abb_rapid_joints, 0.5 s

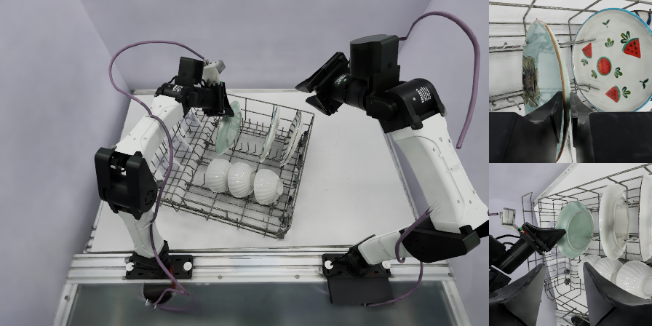R joints 27 85 112 -58 6 61, 347 -113 412, 80 29 -52, -23 -65 -72, 44. L joints -17 107 99 -36 26 -16, 445 87 228, 50 -61 -62, -36 -80 49, 6. Camera -111 43 856, 50 0 -87, -1 -100 0
T_ROB_R: MoveAbsJ [27.0,85.4,111.9,-57.7,6.2,61.3], vmax, fine, tool0;
T_ROB_R: g_MoveTo 44.1;
T_ROB_L: MoveAbsJ [-16.6,107.1,99.3,-35.9,25.8,-15.7], vmax, fine, tool0;
T_ROB_L: g_MoveTo 6.2;

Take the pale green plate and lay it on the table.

T_ROB_R: MoveAbsJ [27.0,85.4,111.8,-57.7,6.2,61.3], vmax, fine, tool0;
T_ROB_R: g_MoveTo 43.8;
T_ROB_L: MoveAbsJ [-10.4,108.7,102.2,-37.8,36.7,-20.8], vmax, fine, tool0;
T_ROB_L: g_MoveTo 0.0;
